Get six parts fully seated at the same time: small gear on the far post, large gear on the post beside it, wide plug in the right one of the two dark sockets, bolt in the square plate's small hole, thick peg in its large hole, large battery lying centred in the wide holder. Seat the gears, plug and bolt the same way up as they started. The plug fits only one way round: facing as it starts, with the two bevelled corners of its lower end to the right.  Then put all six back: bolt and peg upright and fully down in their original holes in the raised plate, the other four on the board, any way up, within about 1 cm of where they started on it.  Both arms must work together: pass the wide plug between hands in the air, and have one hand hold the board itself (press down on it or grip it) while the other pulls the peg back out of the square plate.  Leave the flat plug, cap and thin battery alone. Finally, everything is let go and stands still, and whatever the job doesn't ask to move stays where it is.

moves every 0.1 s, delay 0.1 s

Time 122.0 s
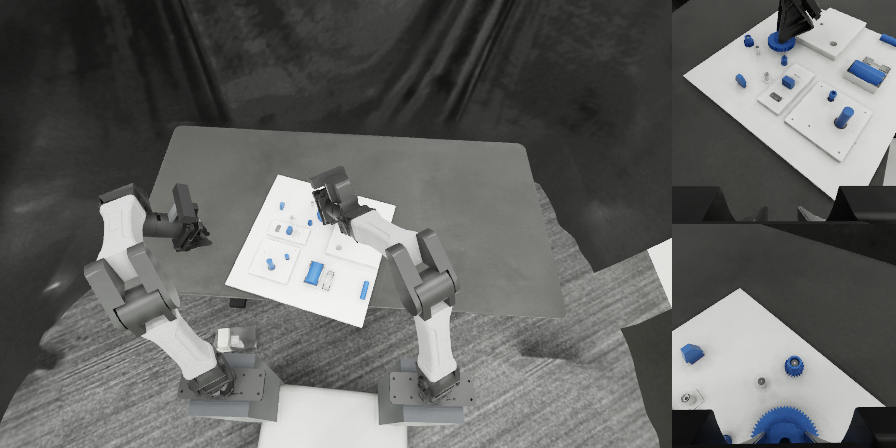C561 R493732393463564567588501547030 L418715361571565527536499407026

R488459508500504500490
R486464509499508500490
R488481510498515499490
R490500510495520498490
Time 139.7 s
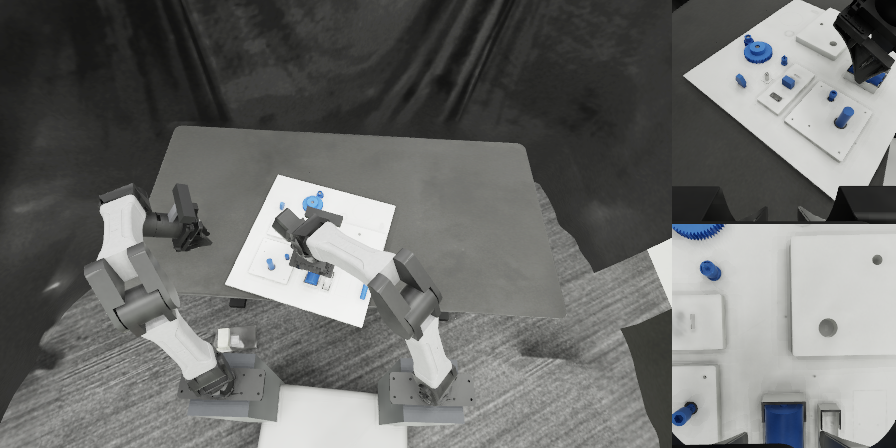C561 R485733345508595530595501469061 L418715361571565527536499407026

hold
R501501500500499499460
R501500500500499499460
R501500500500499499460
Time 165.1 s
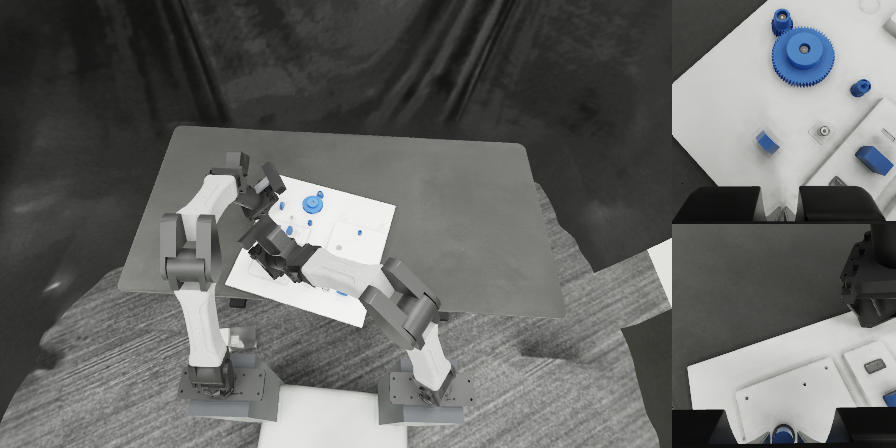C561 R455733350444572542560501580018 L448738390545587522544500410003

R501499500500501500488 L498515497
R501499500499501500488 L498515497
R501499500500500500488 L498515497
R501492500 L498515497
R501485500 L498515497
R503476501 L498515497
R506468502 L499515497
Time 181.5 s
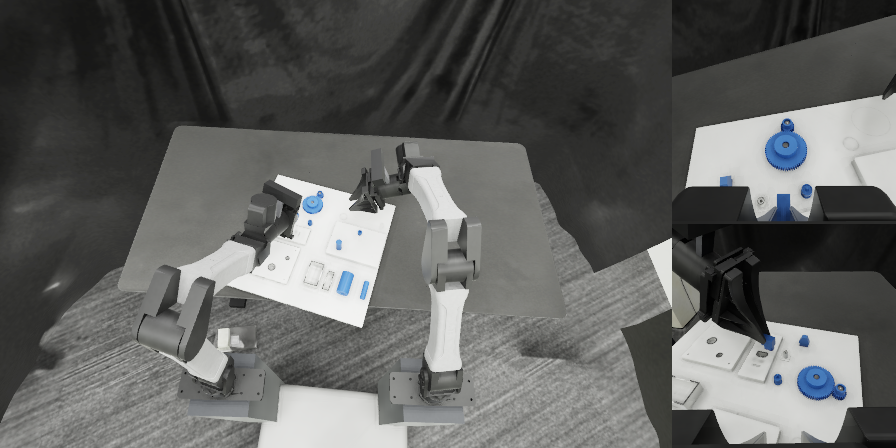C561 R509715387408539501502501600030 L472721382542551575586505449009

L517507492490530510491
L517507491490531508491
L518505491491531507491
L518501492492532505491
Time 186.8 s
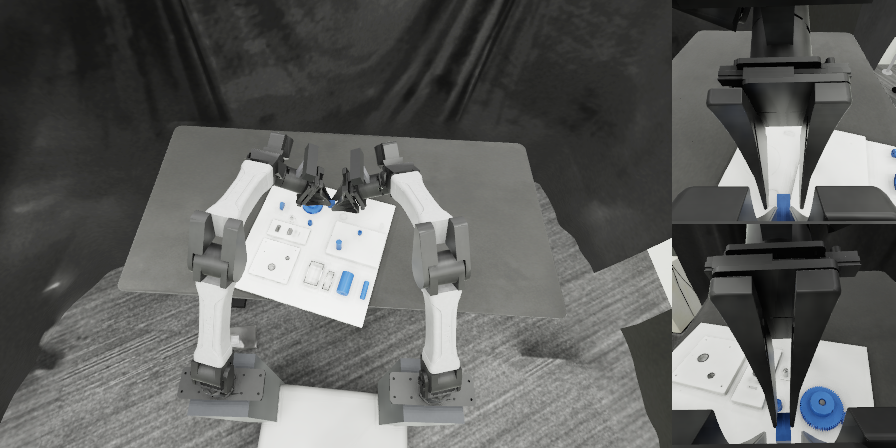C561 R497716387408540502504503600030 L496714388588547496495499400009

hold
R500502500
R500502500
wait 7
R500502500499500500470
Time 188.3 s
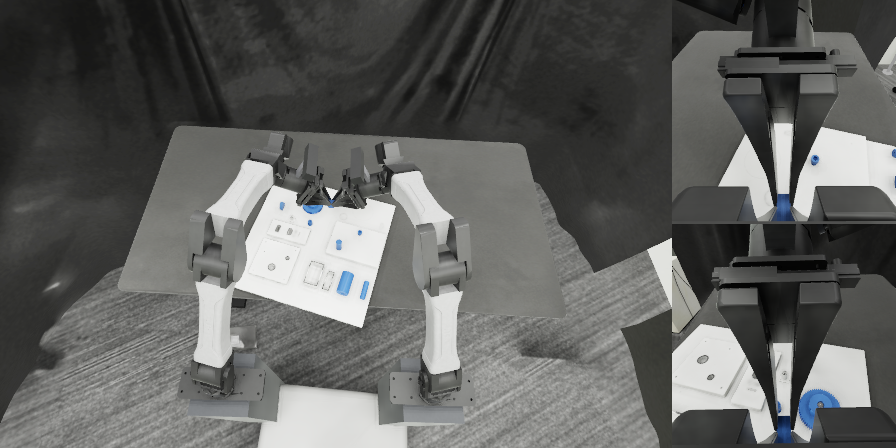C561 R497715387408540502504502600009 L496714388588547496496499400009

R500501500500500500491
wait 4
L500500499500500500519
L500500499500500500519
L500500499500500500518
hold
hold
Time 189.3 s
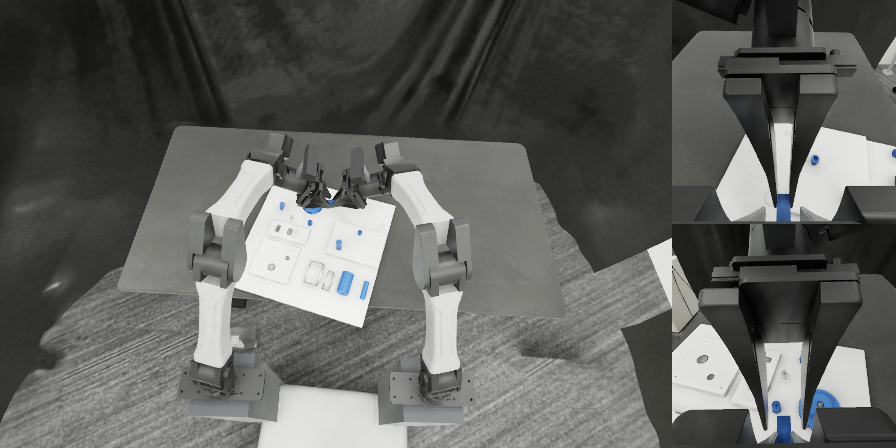C561 R497715388408540502504502600009 L496714388588547496496499400029

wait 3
L491498500
L482496500
L468495497499499501500
L458493495499498502500
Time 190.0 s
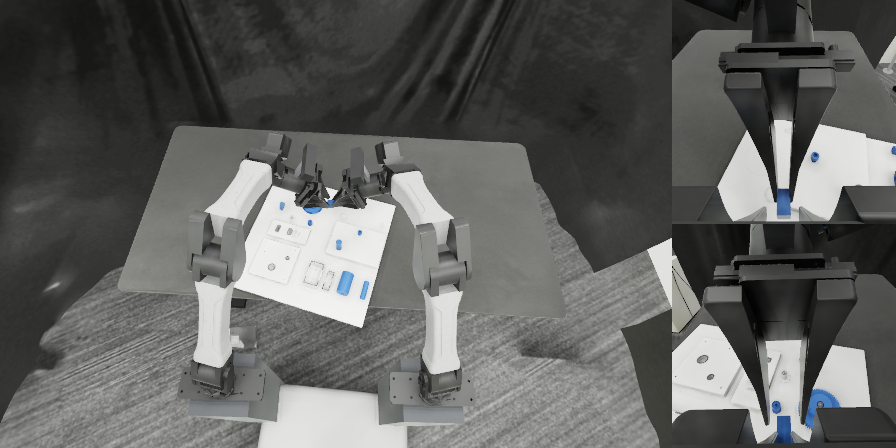C561 R497715388408540502504502600009 L494714388588547496496499400028

L464491494
R505501500 L465490487501498502500
R510501500499501500491 L465489481502496502500
R515501500 L461489477502495503500
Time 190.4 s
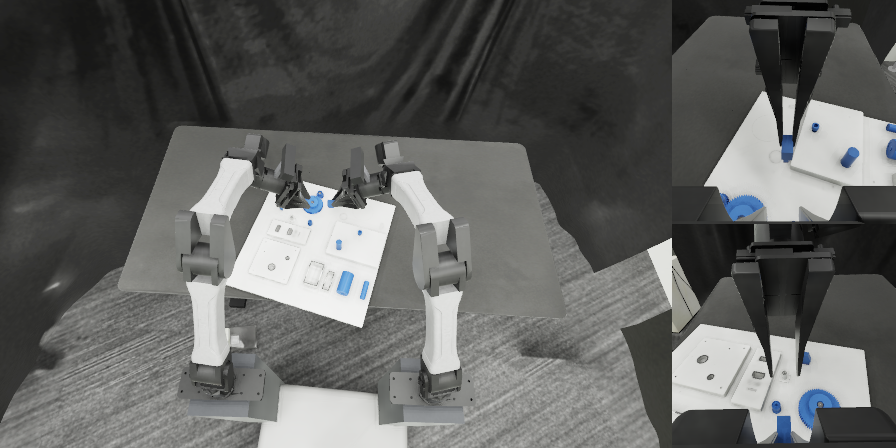C561 R497715388408540502504502600009 L481716388587549499501497400028

R512501498 L473486485504496503500
R513501498499503498491 L469487491505495504500
R512501498498505496491 L466491489505495504500
R511501497498507494491 L459494485504494505500
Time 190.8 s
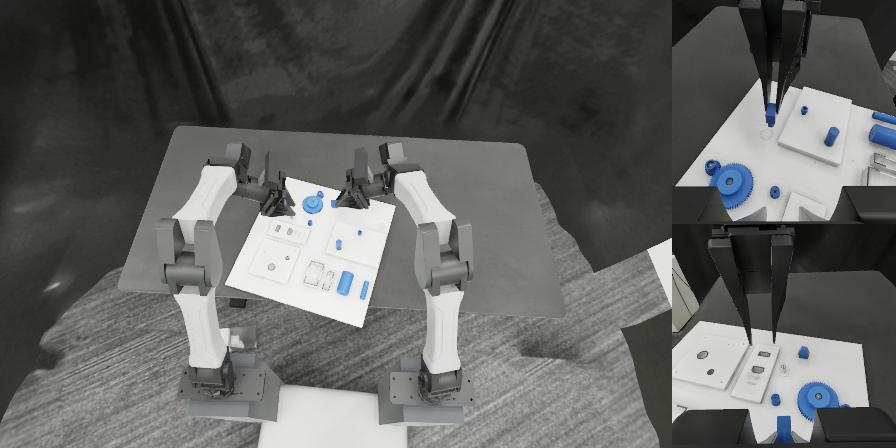C561 R500716387409541503505504600009 L471715382586551504507496400028

R509494501501506495491 L468492490504495504500
R510488503502508493491 L467491490504495505500
R511485505503510491491 L466492487503495505500
R512487503502513489491 L461494481502494506500
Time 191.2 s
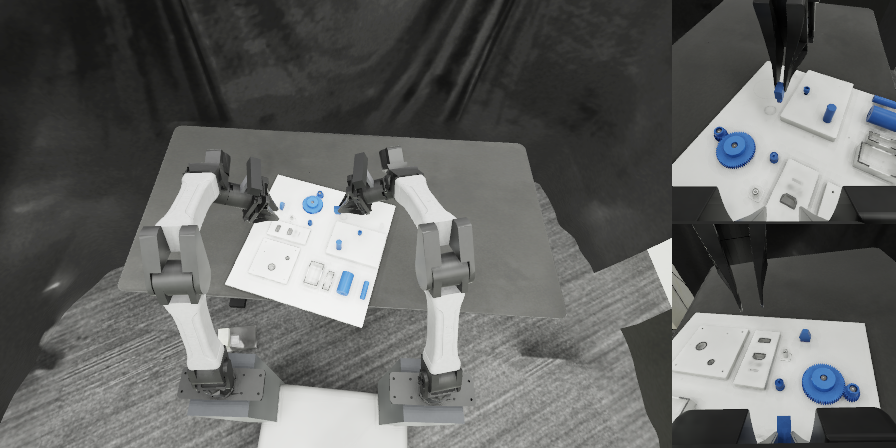C561 R502720386412547506511508599009 L460715379583554510514497401028

R510488503502510491491 L470493485502496505500
R511490504501511491491 L468493486502495505500
R510492504501512490491 L467494485502496505500
R510494501500514488491 L461496479501495505500
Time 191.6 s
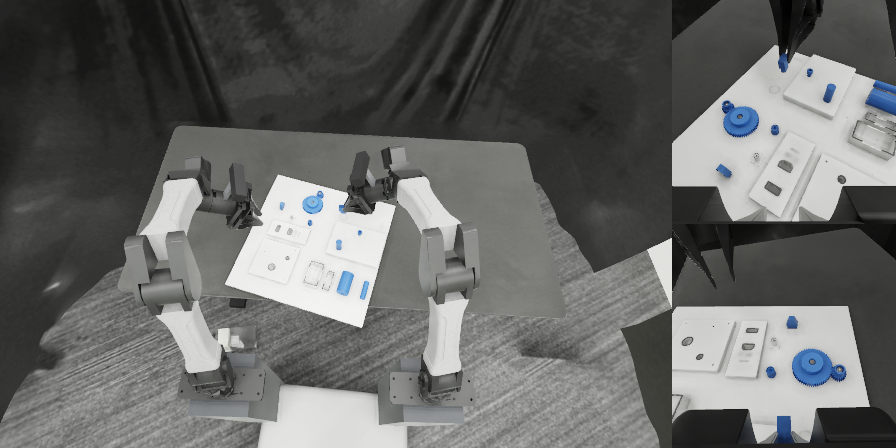C561 R506720386417555514522508597009 L450715375580557516521498402028

R508491501501511491491 L469495483501496504500
R509489503502512492491 L468494483500496504500
R511489504503514492491 L468494483500497505500
R513491503502516491491 L463495479500496505500
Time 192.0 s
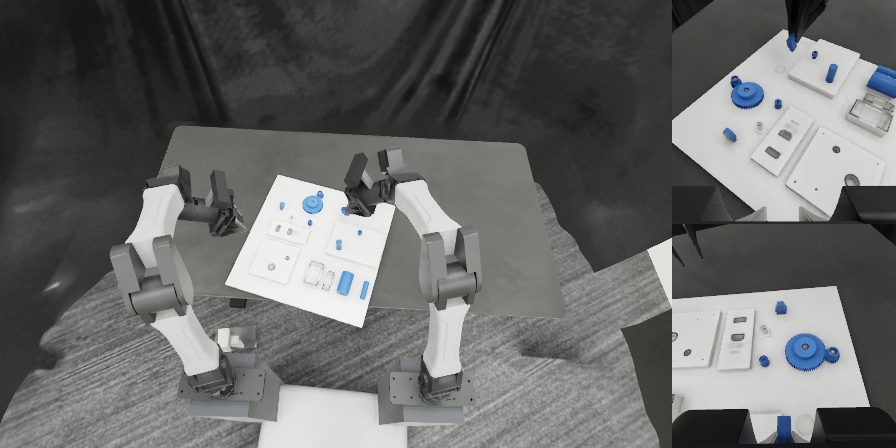C561 R508721385425563521533508594009 L439716371577560521527498404028

R509489504503513494491 L471494482500497504500
R509489505504515494491 L470495481500497504500
R511490505505517494491 L469495481500497504500
R512490504504517494491 L470495481500497504500
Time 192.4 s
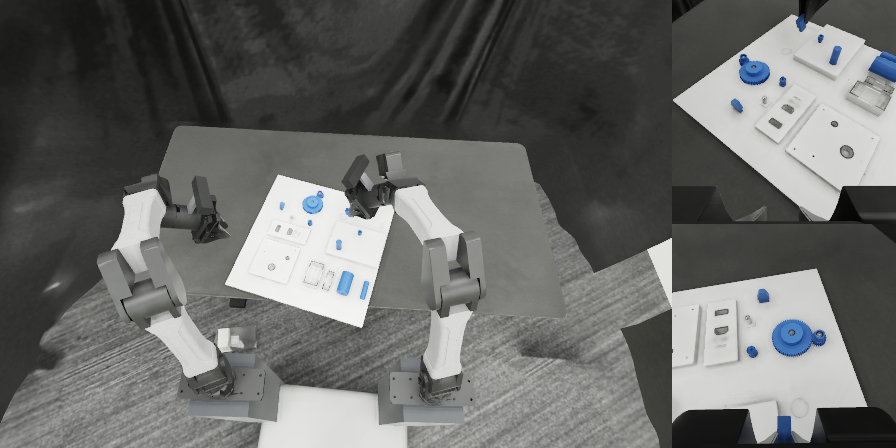C561 R510722384433568529545506589009 L428716367574562524533498406028

R514489505505521493491 L471494482500497504500
R515488507506524493491 L477494484500498504500
R517490505507527493491 L488493488500500503500
R518489506508529494491 L495493491
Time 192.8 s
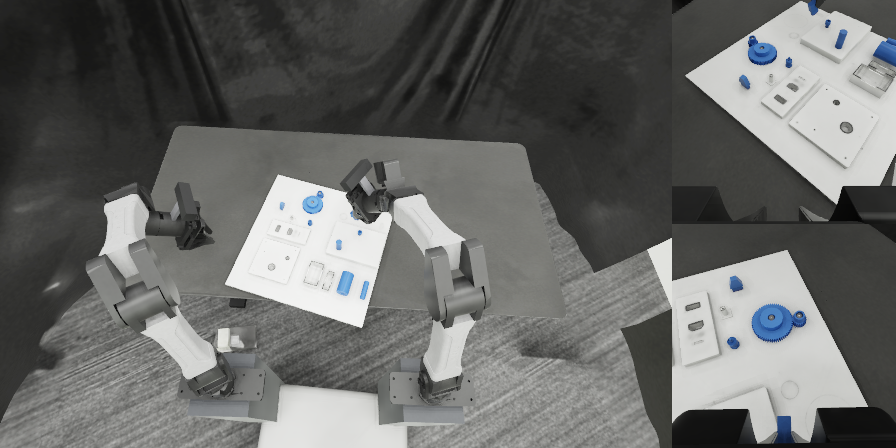C561 R514724383446573541561501579009 L419717363571564528538498407028

R519489508509530496491 L500492494
R519488509511530498491 L500492495
R519487510512530499491 L500492496
R518487509513530500491 L500492496
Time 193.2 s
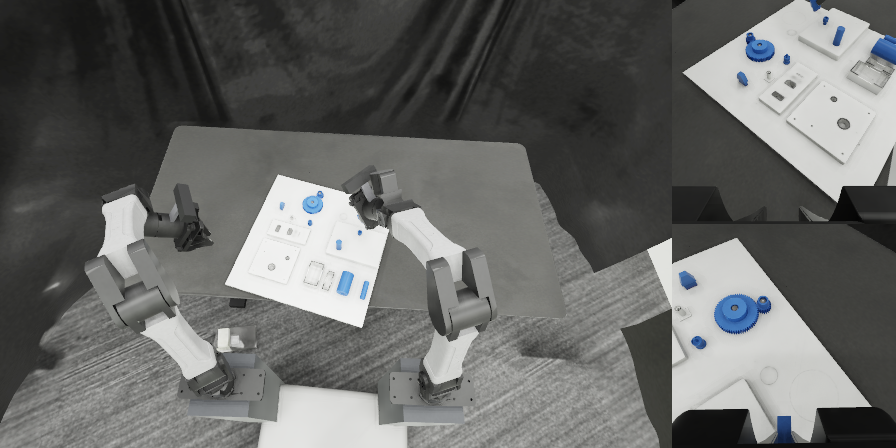C561 R519726382463574556580494560009 L418717362571565527537498407028

R517486509514530501491 L500492497
R517485509514530502491 L500495498
R517484509515530503491 L499498499
R517484509516529505491
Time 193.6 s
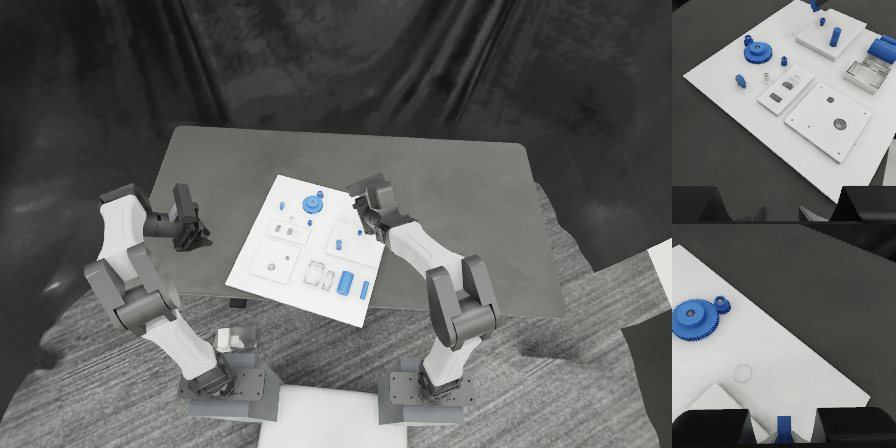C561 R523727381481570569593489536009 L418715361571565527536499407028

R517484508517528506491
R516484507518527507491
R516483508519527507491
R515482508520527508491
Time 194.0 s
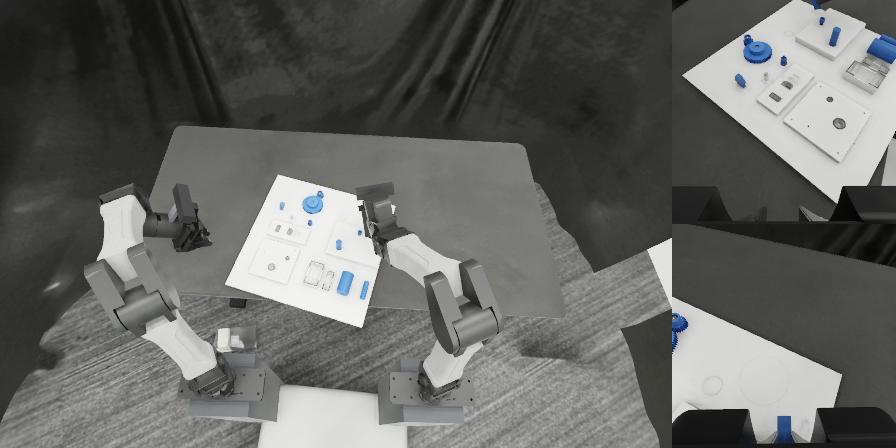C561 R528729381498562579599489510009 L418715361571565527536499407028

R514481508519526508491
R514481507519525507491
R513487507516521506491
R512495507513517505491
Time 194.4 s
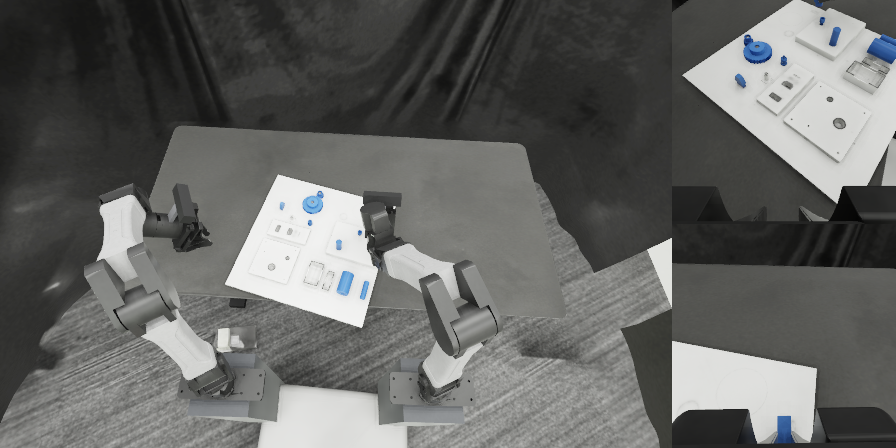C561 R531729381515551585599494486009 L418715361571565527536499407028

R510504506509512504491
R507511505506507502491
R505514503503504501491
R504511503503503501491
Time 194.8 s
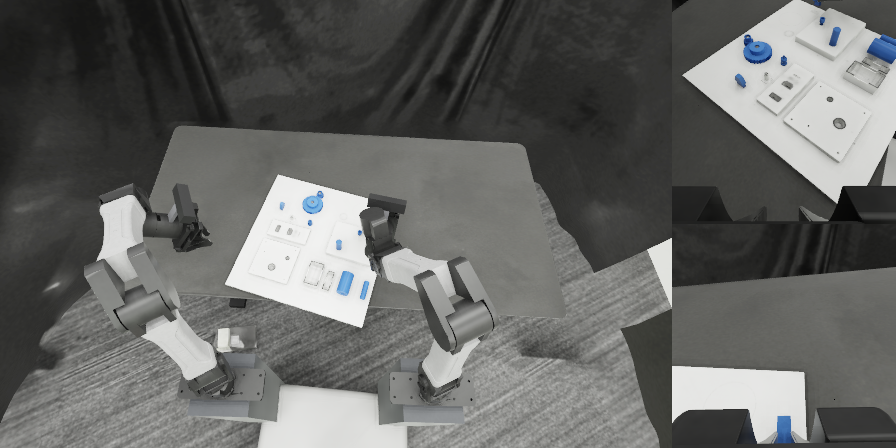C561 R534731381522545586597499476009 L418715361571565527536499407028

R502506504503502501491
R500504504503502501491
R500504503
R500506502
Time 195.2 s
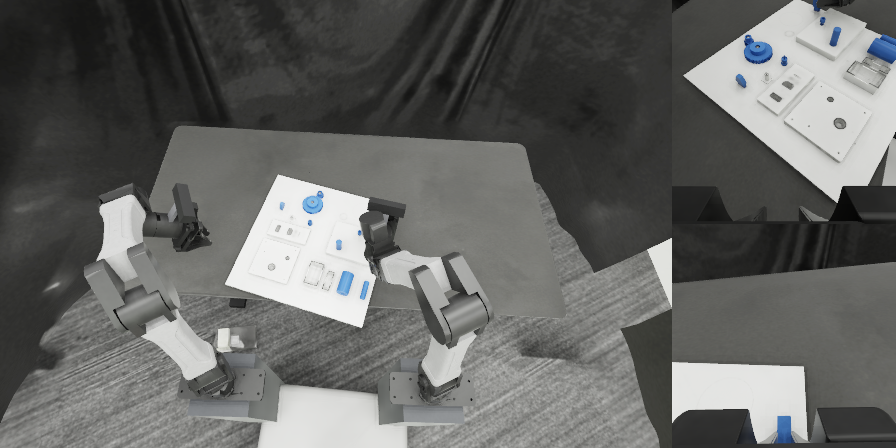C561 R534733382523544587597500475009 L418715361571565527536499407028

R499508501
R499508501
R499505500
R500505500
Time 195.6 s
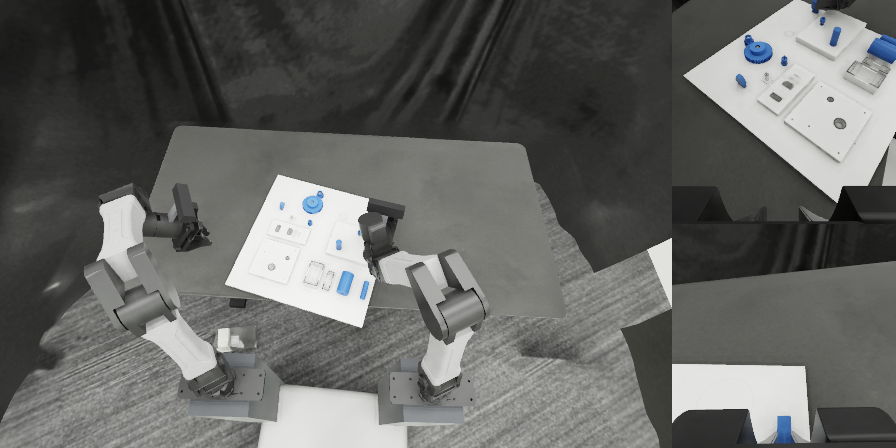C561 R534735383523543587597500474009 L418715361571565527536499407028

R500505499
R500505499
R500505498
R500505498
R500505498
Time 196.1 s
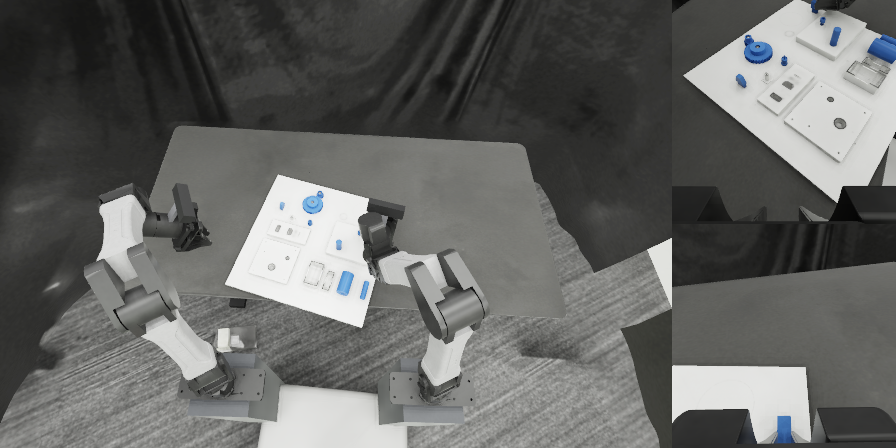C561 R533735383524542587596501474009 L418715361571565527536499407028

R500505498
R500505498
R500505498
R500504498
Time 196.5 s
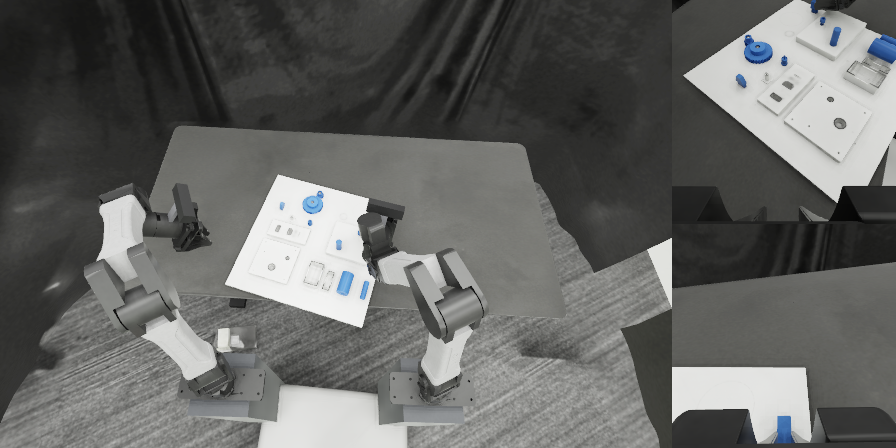C561 R533735383524542588596501473009 L418715361571565527536499407028

R500504497
R500504497
R501502499499499500491
R501499500500500500491
R501499500500500500517
R501499500500500500517
R501500500500500500516
R501496501
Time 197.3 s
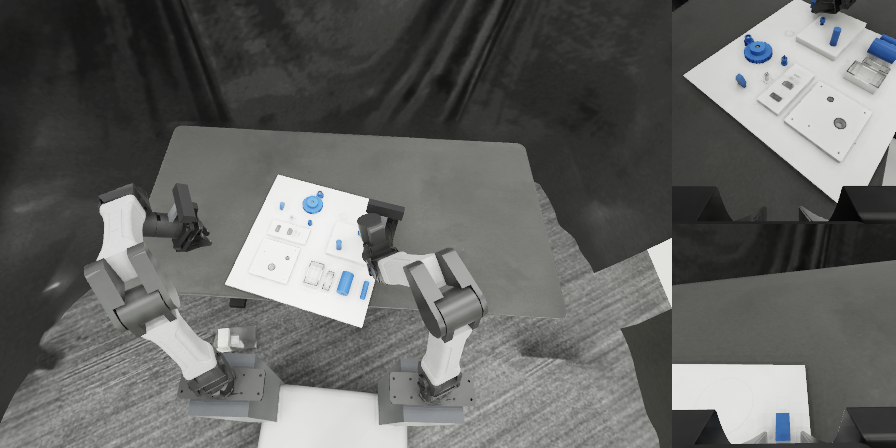C561 R534736382524543587596500473027 L418715361571565527536499407028

R500493503
R500493503
R499493503
R499493503
R498485500
R497477497
R494465494
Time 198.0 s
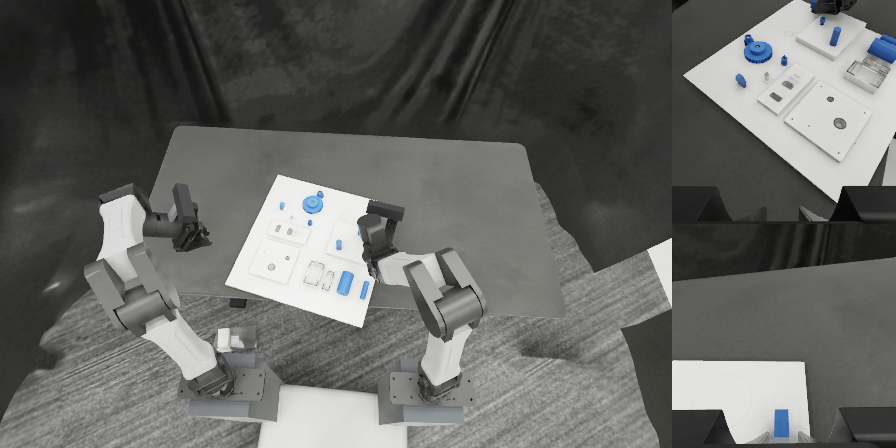C561 R534736382524544587596500473024 L418715361571565527536499407028

R491455493
R481458501500498501500
R473464510499497500500
R476477511498498500500
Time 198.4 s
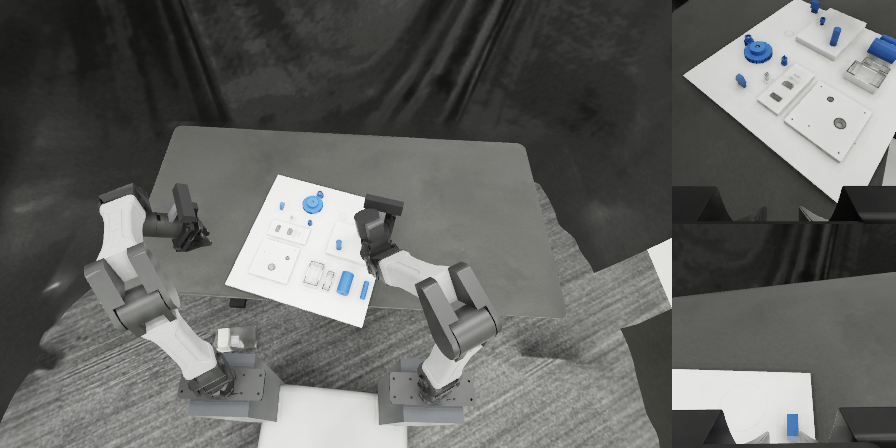C561 R529724381521542588597501476024 L418715361571565527536499407028

R473490510495495499528
R470503510491493498528
R464508513489490498516
R471508509491491499500
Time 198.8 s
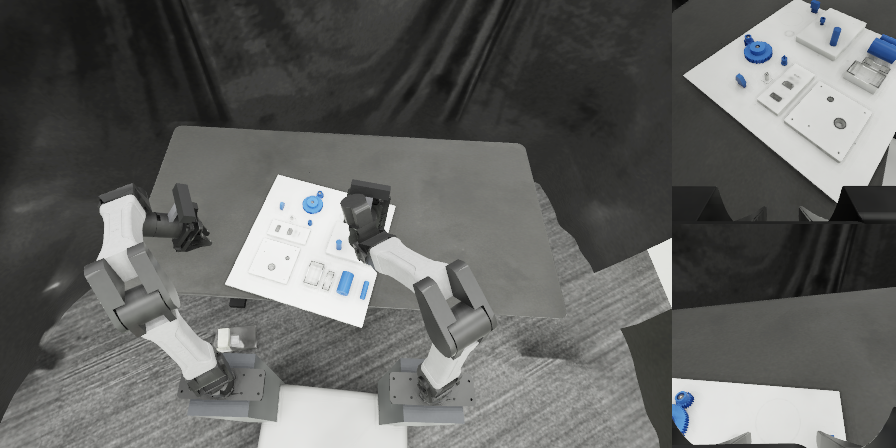C561 R520718386516544588598501482054 L418715361571565527536499407028

R469506509491490499500
R466505511491489499500
R458505516491487499500
R467505510493489499500
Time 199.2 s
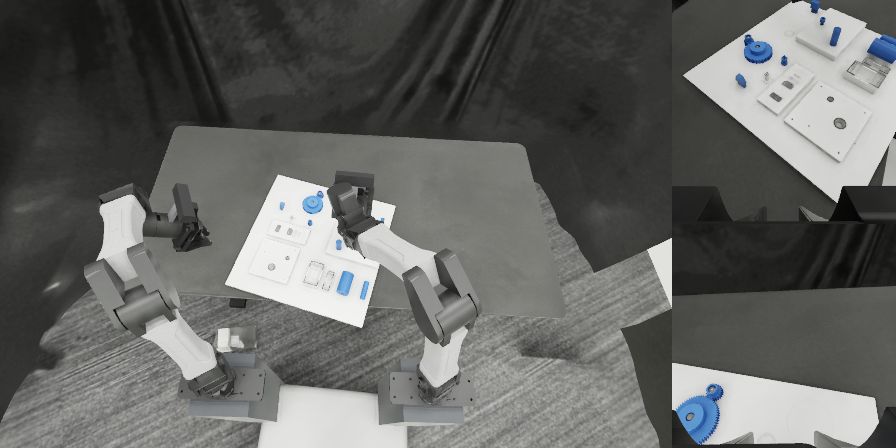C561 R509719390507551586600501491052 L418715361571565527536499407028

R468507508492488499500
R467509509491488498500
R459508515490486498500
R468508510492489499500
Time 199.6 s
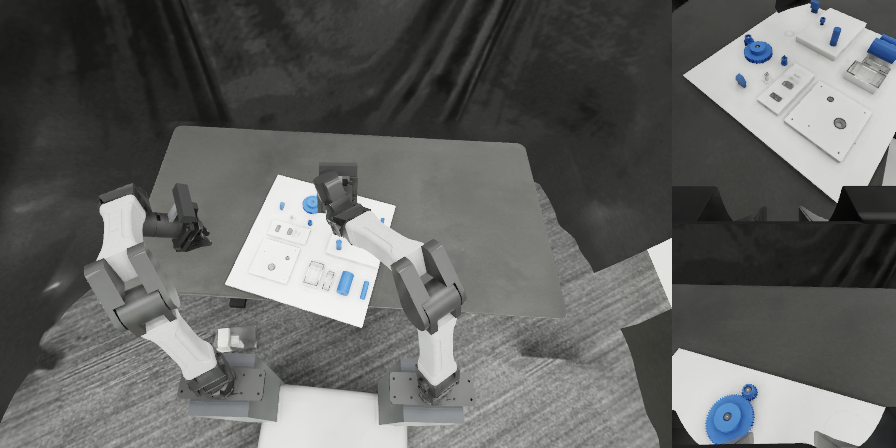C561 R499719395498556583600501502052 L418715361571565527536499407028

R471517505492489498500
R476526503492490498500
R475529507493491498500
R478530506494492498500
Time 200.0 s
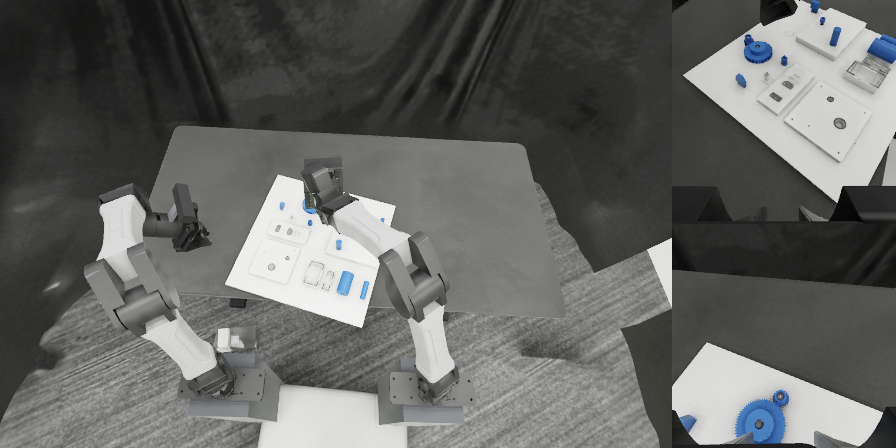C561 R490722398490561579599502512052 L418715361571565527536499407028

R482524505496494499500
R486515505498495499500
R489510507499497500500
R490508508
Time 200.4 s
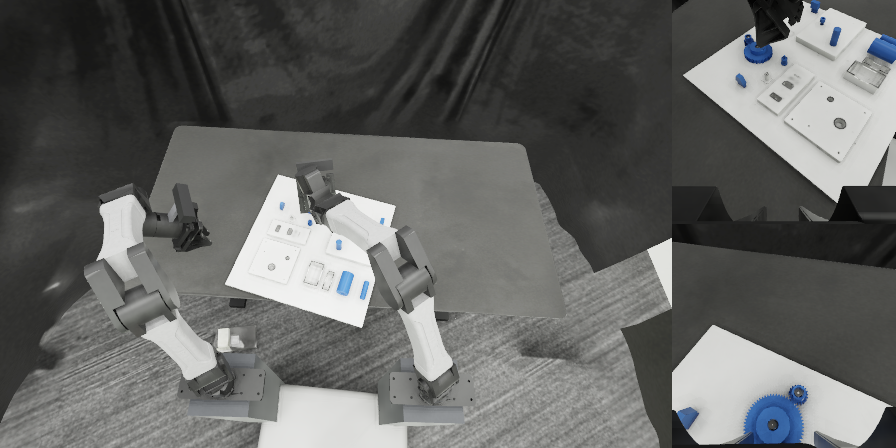C561 R485730399486565575599501517052 L418715361571565527536499407028

R491509507
R493510505
R493510505
R493509506
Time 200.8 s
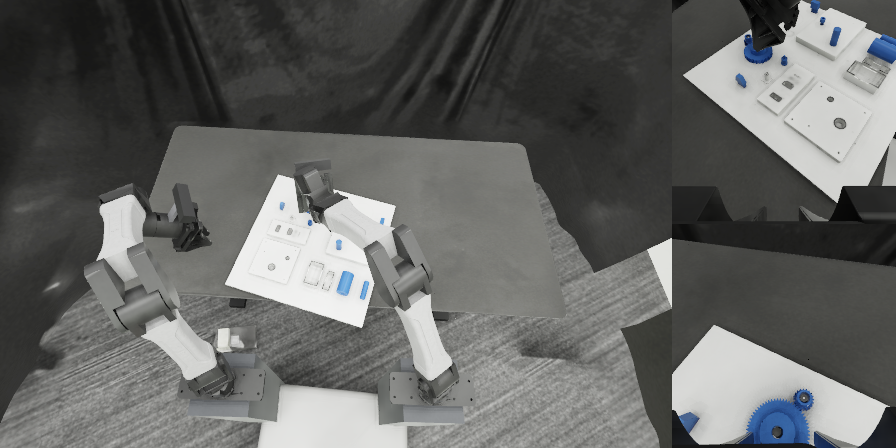C561 R484732400486565575598501518052 L418715361571565527536499407028

R492509508
R492507507
R493505506
R493502505
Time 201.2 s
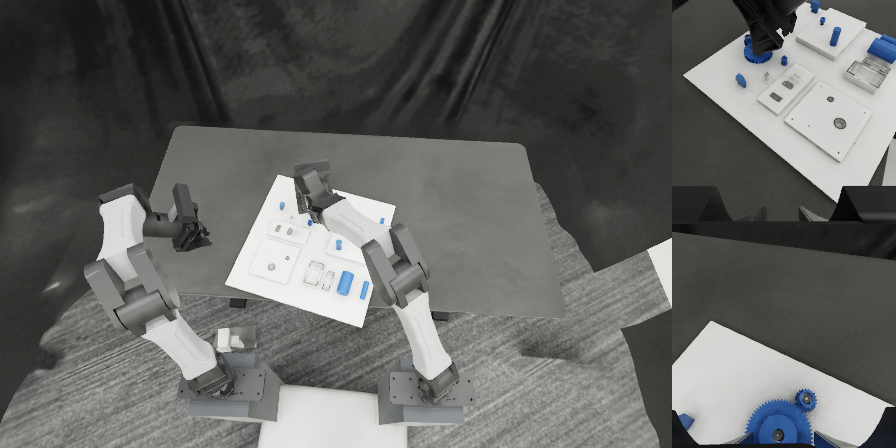C561 R484734401486566574598501518052 L418715361571565527536499407028

R493500506
R493500506
R493500506
R494500504
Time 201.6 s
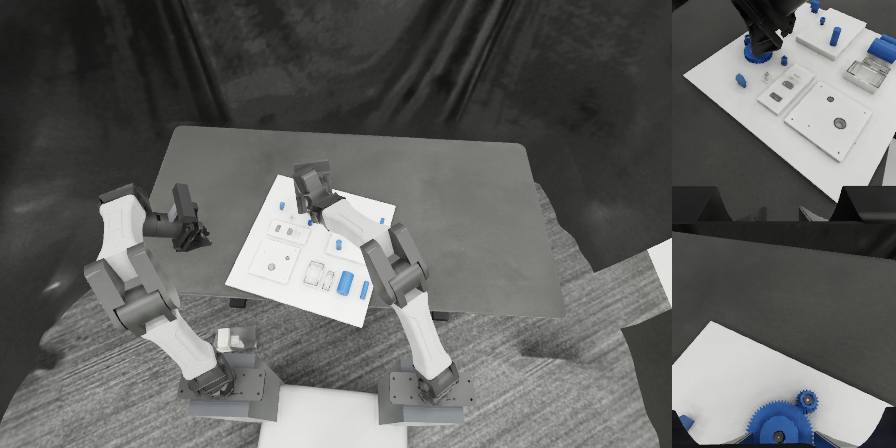C561 R483735401486566574598501518052 L418715361571565527536499407028

R496500502
R498500502
R499499502
hold
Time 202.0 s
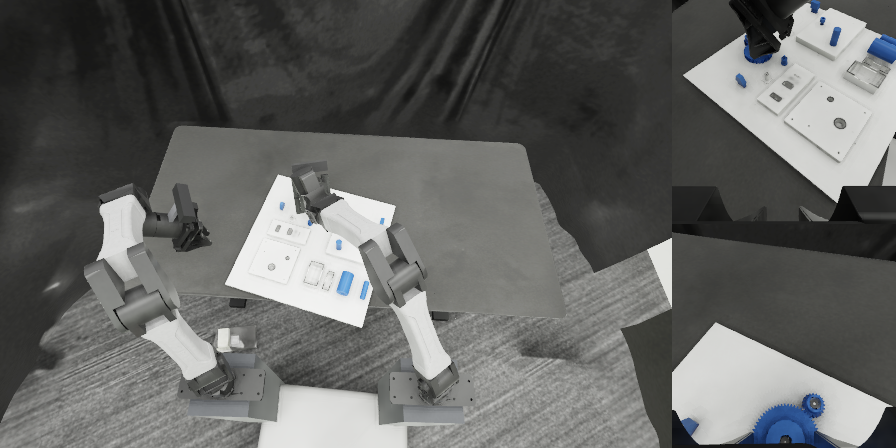C561 R482735402485565574598501519052 L418715361571565527536499407028

hold
hold
hold
R501500500500500500460
R501500500500500500460
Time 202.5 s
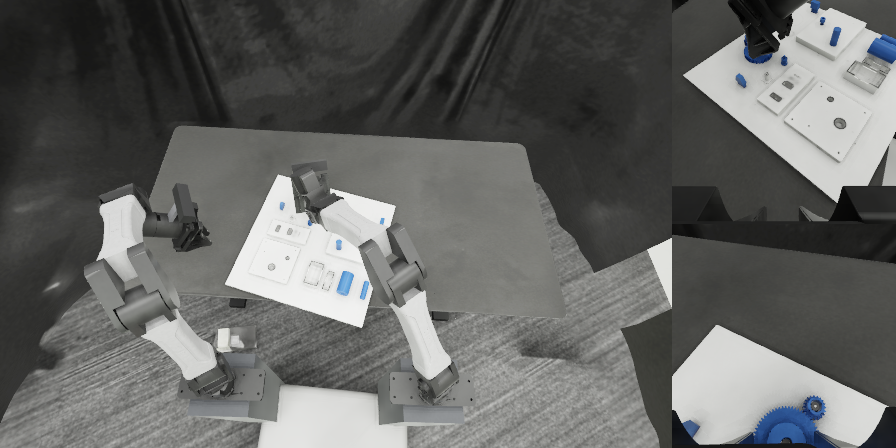C561 R482735402485565575598501519045 L418715361571565527536499407028

R501500500500500500462
R500500500500500500471
R500500500500500500471
R501500500500500500471
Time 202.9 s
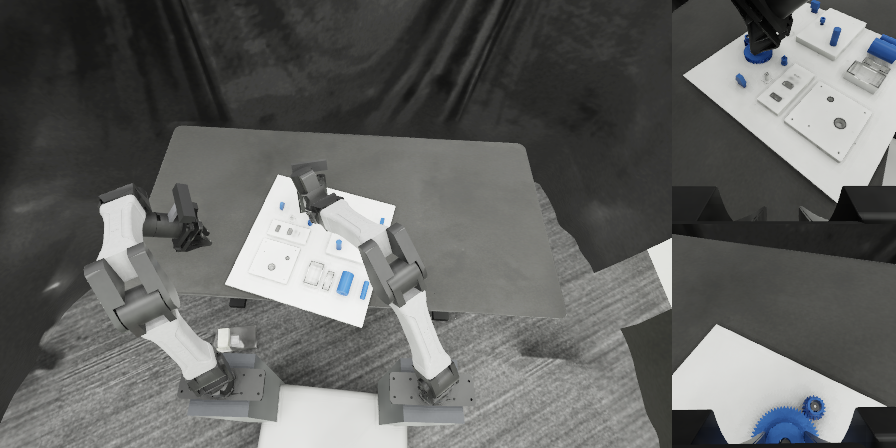C561 R482735402485565575598501519030 L418715361571565527536499407028

R500492500
R500484499
R500475499
R501467499
R512460498
R524454496
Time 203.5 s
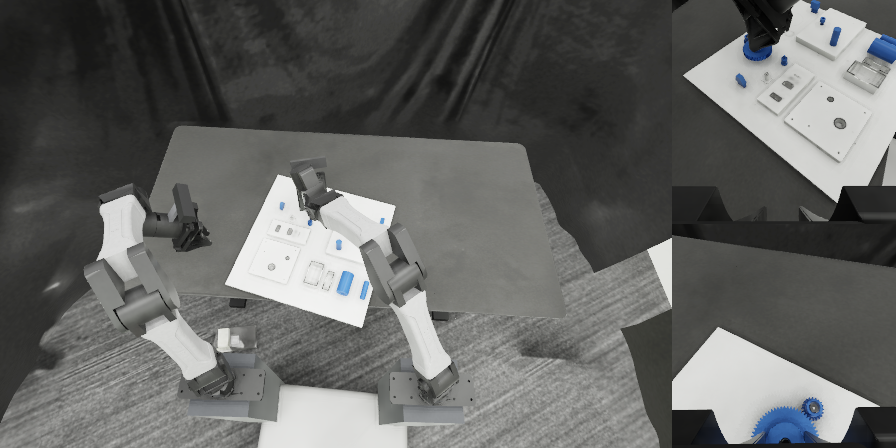C561 R482732402485566574598500519030 L418715361571565527536499407028

R535457493
R547463490501498501490
R553475489501497500490
R538486492500497499490
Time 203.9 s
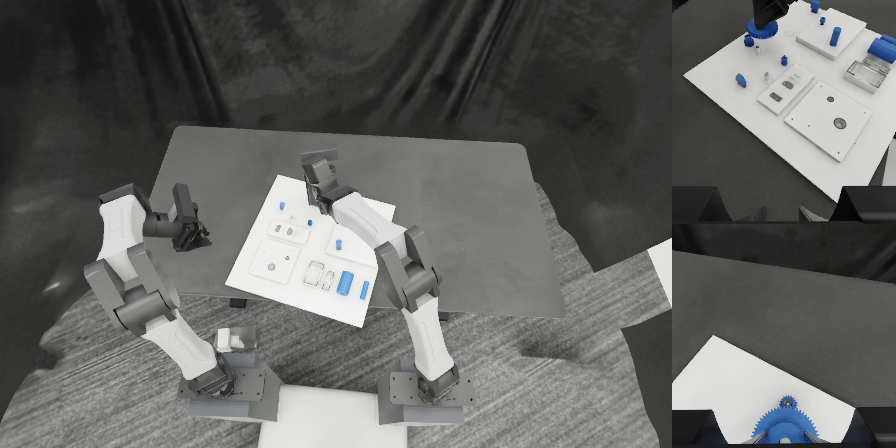C561 R491723401484565574598502520030 L418715361571565527536499407028

R533492492501495500490
R532492491502494500490
R537491487502493500490
R536495492504494501490
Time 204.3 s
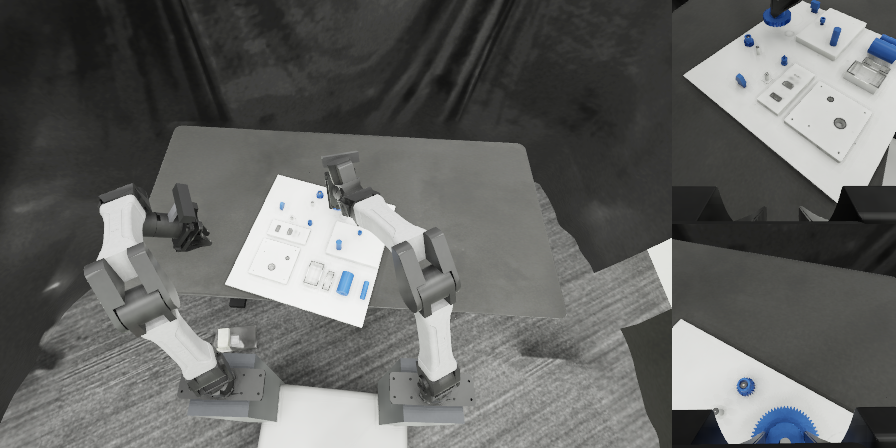C561 R504726398483568571597501522030 L418715361571565527536499407028

R534498498506495502490
R527502498505496501490
R516501498505495501490
R510498499505496501490
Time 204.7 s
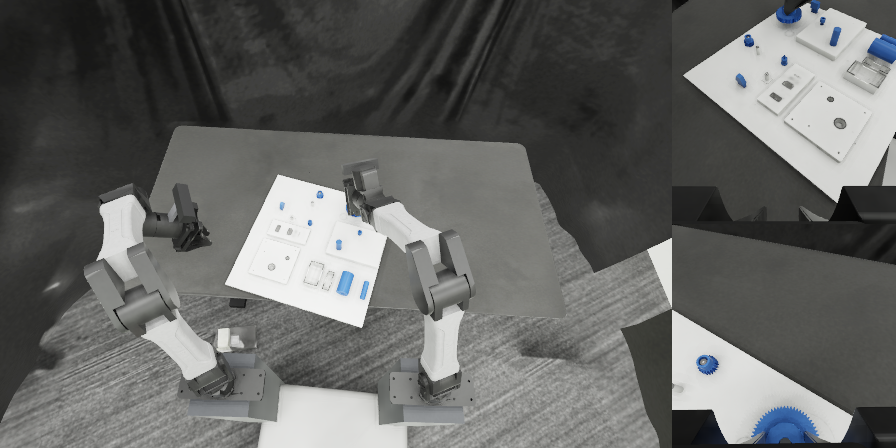C561 R515731397482568571597501525030 L418715361571565527536499407028

R507496500505496502490
R509495501505498501490
R509494501504499501490
R508495500504499500490
